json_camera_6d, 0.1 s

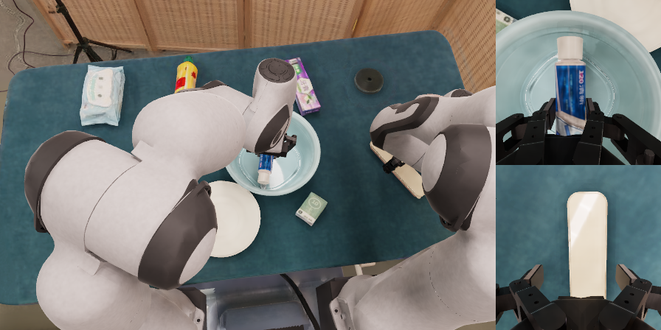R 411 -10 1090, -5 34 94, 82 -52 23, 85. L 51 -34 1045, -1 44 90, -99 -14 6, 35. Camera 1065, 0 -37 -93
{"right": {"position": [0.411, -0.010, 1.090], "rotation": [-0.568, -0.784, 0.251, 0.821, -0.520, 0.235], "gripper": 0.085}, "left": {"position": [0.051, -0.034, 1.045], "rotation": [-0.151, 0.888, -0.435, -0.988, -0.140, 0.057], "gripper": 0.035}}

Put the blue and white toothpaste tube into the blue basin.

{"right": {"position": [0.421, -0.002, 1.120], "rotation": [-0.586, -0.752, 0.300, 0.810, -0.546, 0.214], "gripper": 0.085}, "left": {"position": [0.055, -0.024, 1.086], "rotation": [-0.152, 0.881, -0.448, -0.988, -0.142, 0.057], "gripper": 0.025}}
